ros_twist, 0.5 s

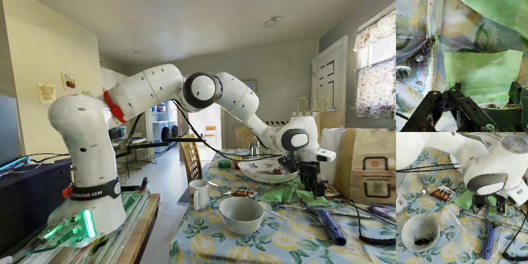R 784 121 17, 13 -3 -99, 21 98 0, 65. Camera 292 -484 377, 5 99 -9, 100 -5 -5

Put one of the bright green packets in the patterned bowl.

twist: {linear: {x: 0.006, y: -0.002, z: 0.020}, angular: {x: 0.00, y: 0.00, z: 0.00}}
gripper: {position: 0.065}
